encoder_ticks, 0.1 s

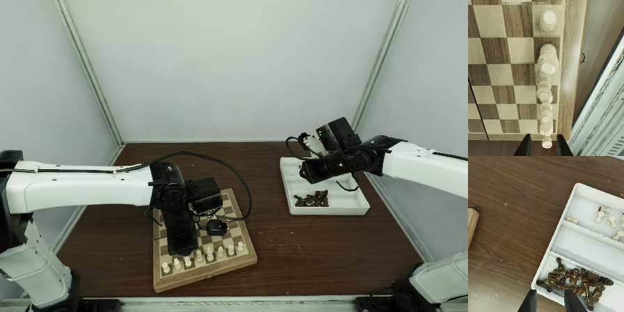R joints 32 77 62 -34 6 7, 323 -217 183, 59 25 -77, 39 -92 1, 26. L joints -66 95 73 -68 -1 8, 120 132 107, 0 1 -100, -96 -27 -1, 22. Camera -177 6 656, 78 0 -63, -1 -100 -1
2415,2927,2748,1656,2111,2124,26,1294,3130,2881,1272,2039,2143,22

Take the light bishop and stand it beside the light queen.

2415,2927,2748,1656,2111,2124,25,1369,3024,2877,1239,2034,2173,22
